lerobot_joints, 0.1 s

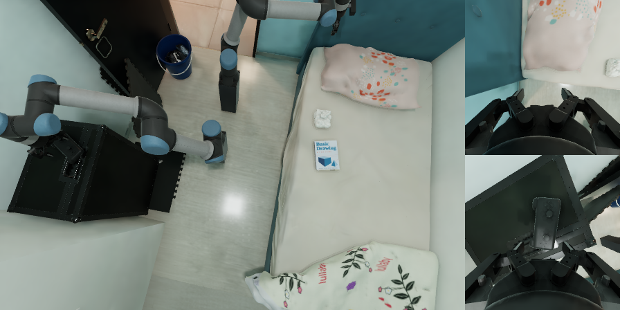R joints 17 -57 24 -62 -91 39, -611 -578 951, -7 -1 -100, 36 93 -4, 85. L joints -169 -74 78 -104 -89 6, 610 511 782, 17 4 -98, 9 -100 -3, 85. Camera 221 -673 1881, -5 23 -97, 98 21 0
{"right_j1.pos": 17.2, "right_j2.pos": -57.0, "right_j3.pos": 24.4, "right_j4.pos": -61.8, "right_j5.pos": -90.8, "right_j6.pos": 38.8, "right_grip.pos": 100, "left_j1.pos": -168.7, "left_j2.pos": -74.0, "left_j3.pos": 77.6, "left_j4.pos": -103.6, "left_j5.pos": -89.4, "left_j6.pos": 6.3, "left_grip.pos": 100}

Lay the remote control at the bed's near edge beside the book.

{"right_j1.pos": 15.6, "right_j2.pos": -55.1, "right_j3.pos": 21.6, "right_j4.pos": -60.7, "right_j5.pos": -91.0, "right_j6.pos": 40.8, "right_grip.pos": 100, "left_j1.pos": -168.7, "left_j2.pos": -74.0, "left_j3.pos": 77.6, "left_j4.pos": -103.6, "left_j5.pos": -89.4, "left_j6.pos": 6.3, "left_grip.pos": 100}
